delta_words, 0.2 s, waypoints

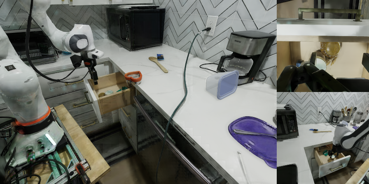R -297 452 799, 0 100 1, -48 -1 88, 80. Camera 404, -1 56 83, 100 1 0

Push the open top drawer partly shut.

R left 17 down 29 near 3 tipaway 0 close 1
